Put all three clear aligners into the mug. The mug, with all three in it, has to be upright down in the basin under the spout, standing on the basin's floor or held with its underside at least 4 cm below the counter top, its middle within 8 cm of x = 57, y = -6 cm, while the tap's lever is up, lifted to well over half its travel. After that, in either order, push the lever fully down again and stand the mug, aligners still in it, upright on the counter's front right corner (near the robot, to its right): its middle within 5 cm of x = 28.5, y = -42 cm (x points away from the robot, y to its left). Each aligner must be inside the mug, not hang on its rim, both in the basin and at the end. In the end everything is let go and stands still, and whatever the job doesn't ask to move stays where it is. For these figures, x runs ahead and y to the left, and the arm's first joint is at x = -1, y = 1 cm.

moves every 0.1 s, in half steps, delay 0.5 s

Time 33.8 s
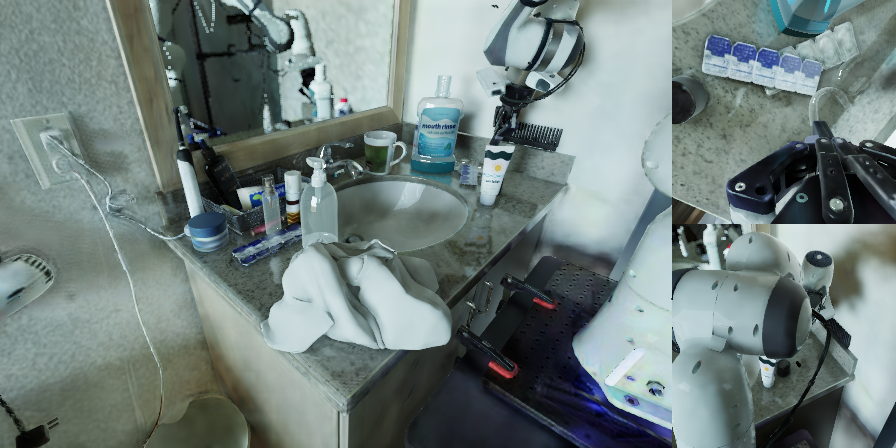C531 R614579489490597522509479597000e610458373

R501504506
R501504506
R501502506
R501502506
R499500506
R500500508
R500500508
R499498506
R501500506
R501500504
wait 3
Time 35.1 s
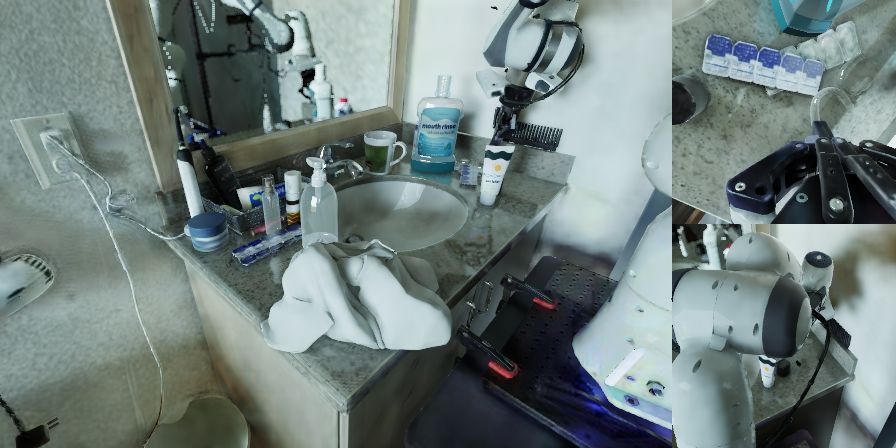C531 R614579489490597522509479597000e610458374

hold
R500506502500494500531
R501514506498488498531
R501528514495478497528
R502540520493472495519
R503536516493476497510
R503536514494482499500
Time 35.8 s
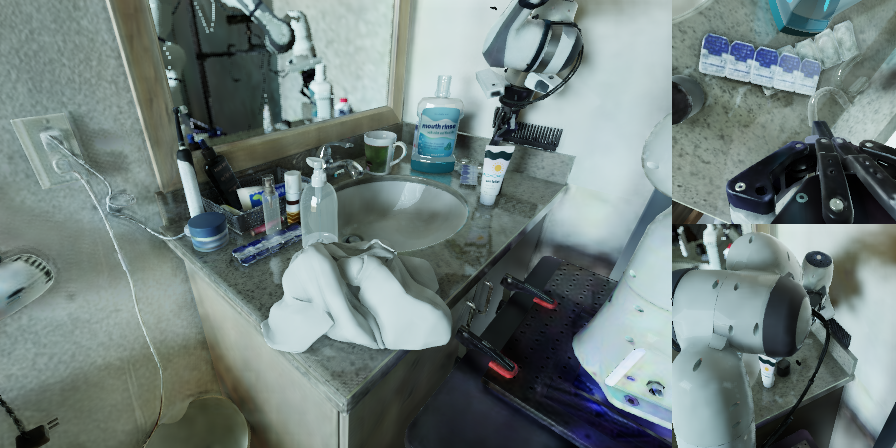C531 R615579490490597522509479597003e609459375

R500532512494486501500
R498524509495488503500
R497522507497492505500
R495518503497496505500
R495518503497498505500
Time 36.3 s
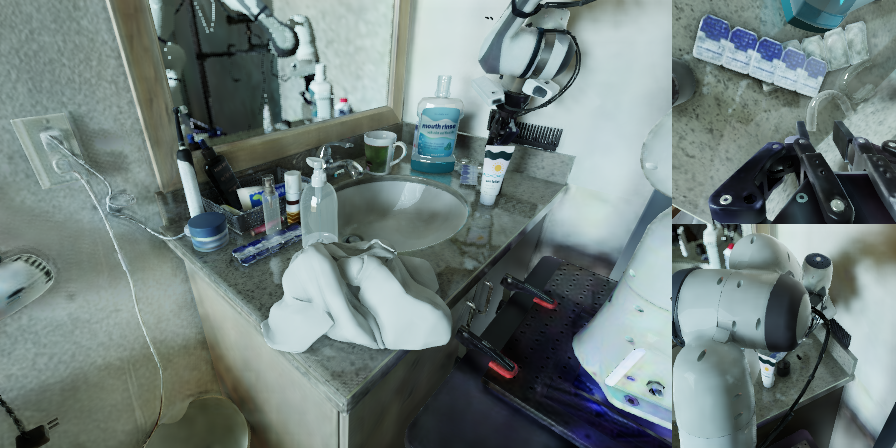C531 R615585492492598519495480598032e609461379

R495518503
R495518503
R496514503
R498508502
R499502504
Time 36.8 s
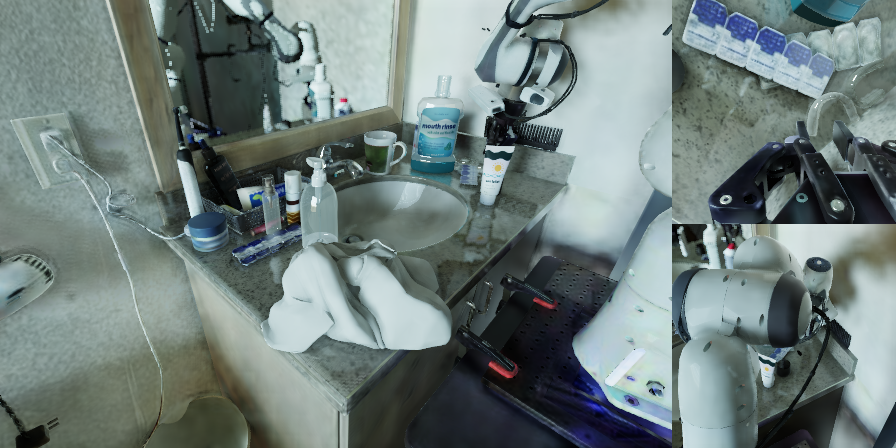C531 R615589494492598518490482598032e608464383

hold
hold
hold
hold
hold
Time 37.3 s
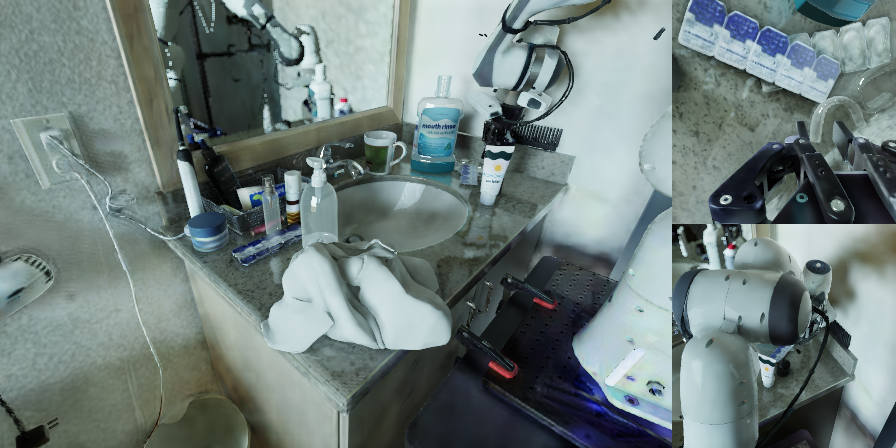C531 R615592494492598516490483598032e608465385

hold
hold
hold
hold
hold
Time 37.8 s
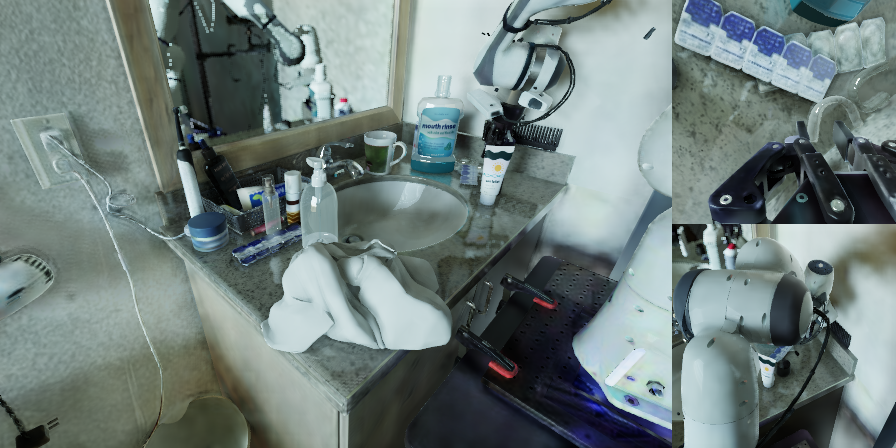C531 R615592495490598517490482598032e608465385

R500512500498498500500
R500522502498496500500
R503522504
R501524506
R502522508
R499516506
R499514506
R500514508
R502516508
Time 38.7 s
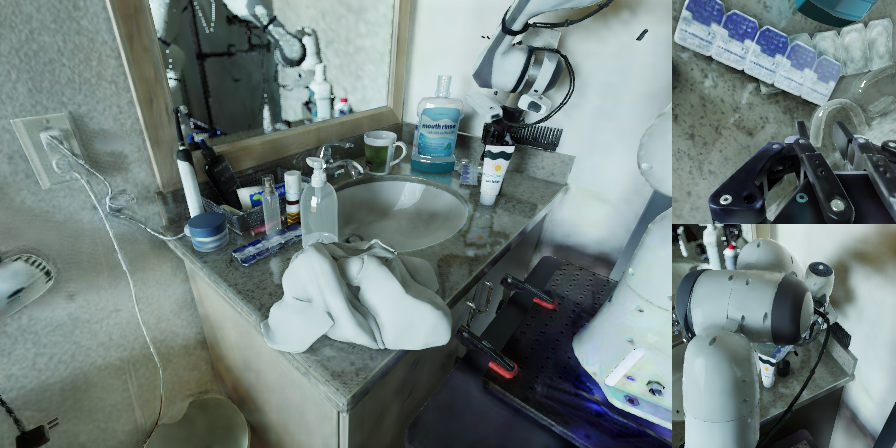C531 R614595494489598516489483598032e608466386

R502520508
R504516507
R500500500500500500500
hold
hold
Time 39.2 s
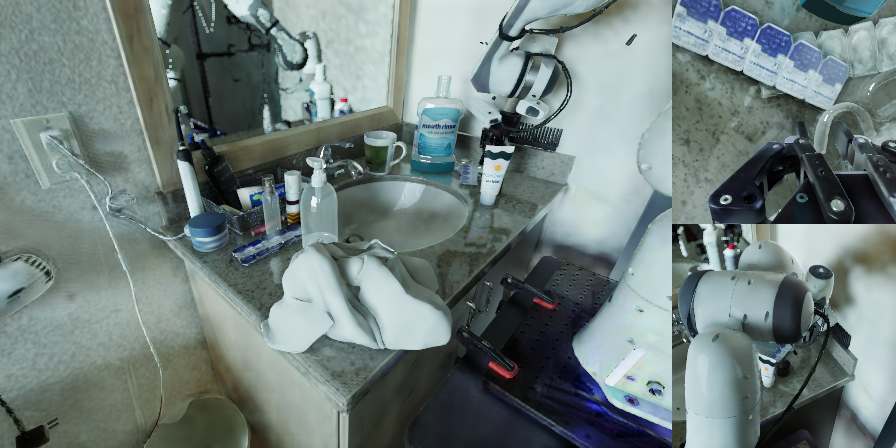C531 R614598494489598515488484598032e608468388

hold
R499500504
R500502508
R499502506502500500487
R499502504502500500487
R500502502502500500491
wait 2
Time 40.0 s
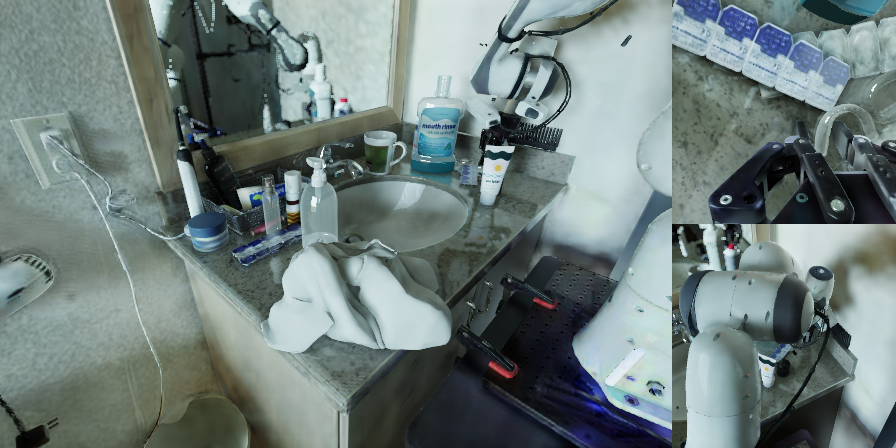C531 R614598495489598515488484598032e608468389

hold
hold
hold
hold
hold
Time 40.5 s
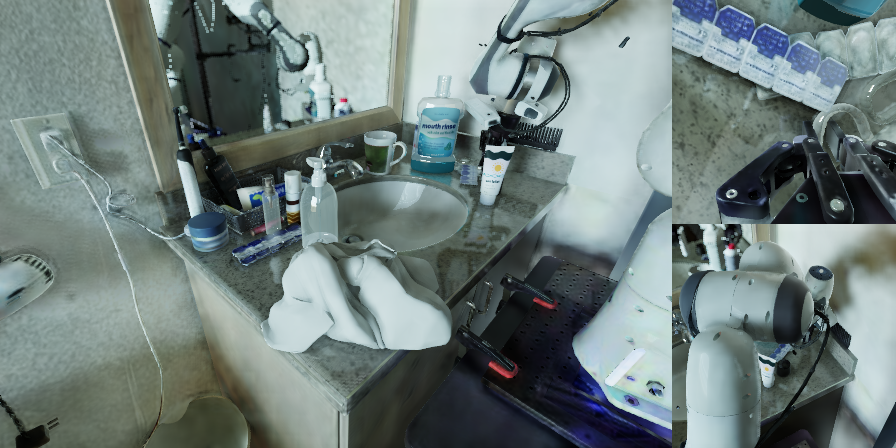C531 R614598495489598515488484598019e608469389

R500504498
R500508498
R500508498500500500481
R499508496498500500481
R499508496498500500485
R499508496498500500492
R499508496498500498492
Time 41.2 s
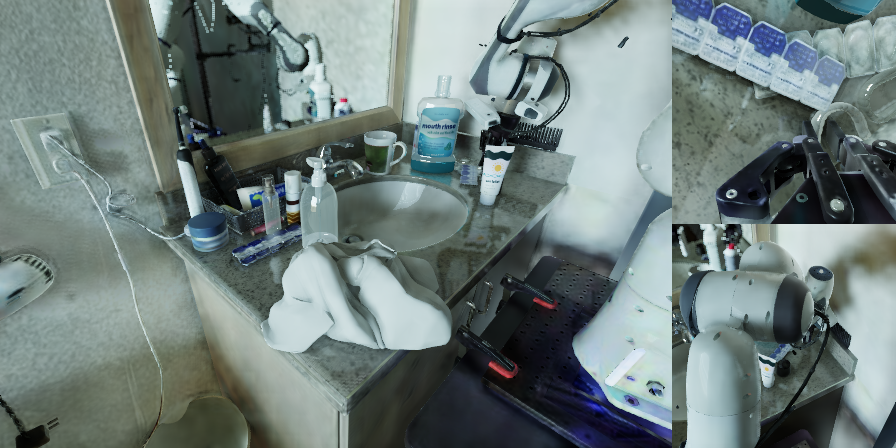C531 R614598496489598516488483598019e608469389

R499508496498500498492
R499508496
R499508496
R499508496
R499508496
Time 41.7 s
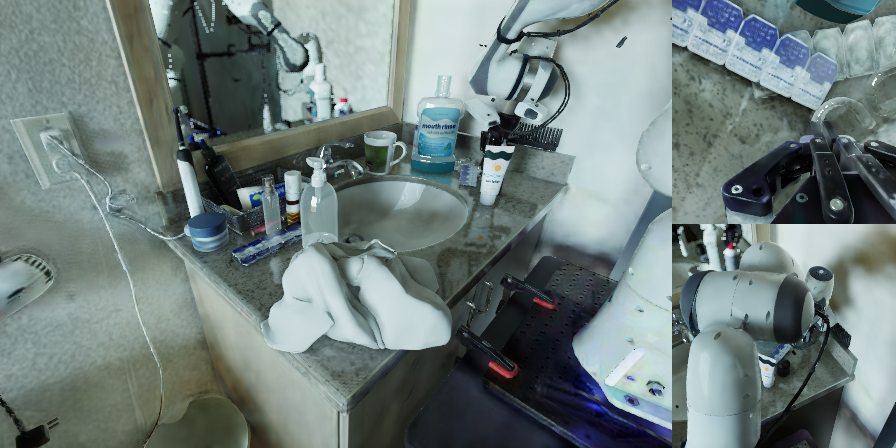C531 R614598496489598516489483598008e608468388

R499508496
R499508496
R499508496
R499508496
R499508496
R499508496
R499508496
R499508496
R501492496
R503474495502500498492
R504444487
R504412481
R504390471
R505380456
R503408453494502499492
R501442455493502497492
R502472461493504497492
R503490465493504495492
R502496469493502495492
R503494473493502495492
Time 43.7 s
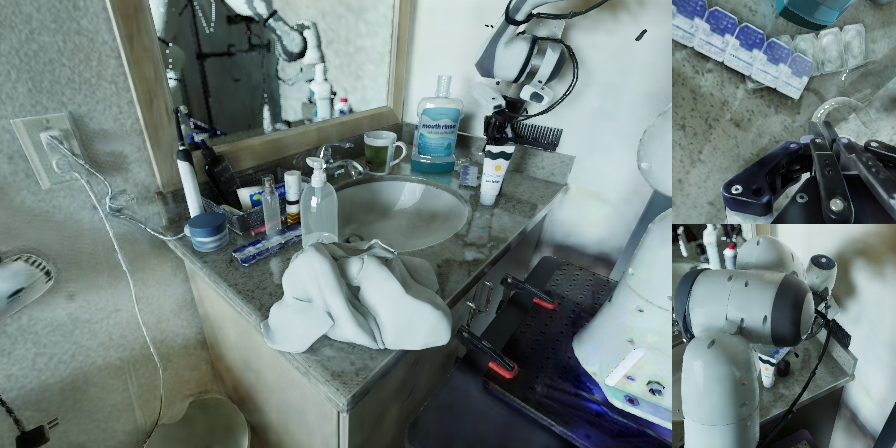C531 R614584497488597519488479597008e609464383

R502490477
R501488484
R500490492
R501494496
hold
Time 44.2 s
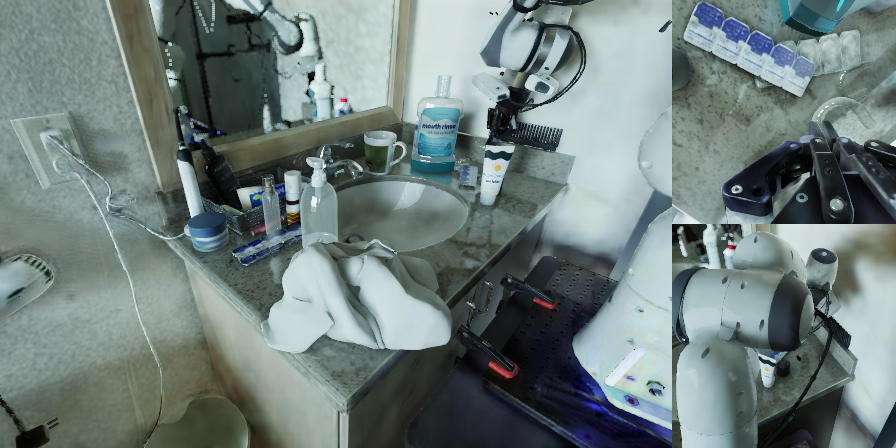C531 R615582494489598518488481597008e610461379

hold
R499504504
R499504504
R499504504
R499504504
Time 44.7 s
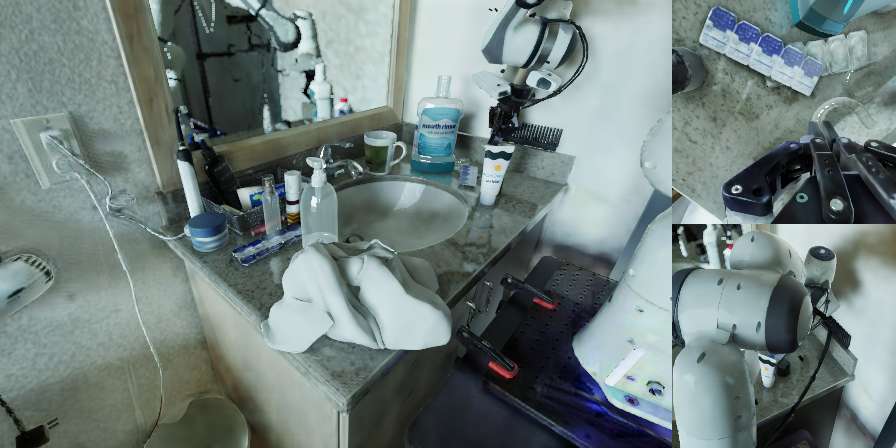C531 R615580492489598516489483598008e609460377

R499502504
R501502504
R501502504
R501502504
R501502504
R501502504
R501502504
R501502504
R501502506
R501500506
R499500506
R499498506
R499498506
R501500504
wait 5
